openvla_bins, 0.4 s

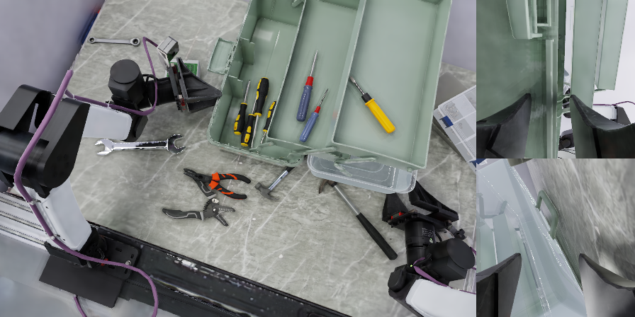R 385 67 718, 23 -81 54, -29 48 83, 60. L -53 -144 702, 96 -24 14, 10 -19 -98, 41. Camera 763, 1 -21 -98

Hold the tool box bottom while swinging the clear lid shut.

120 126 130 129 127 128 173 128 128 128 128 128 129 118
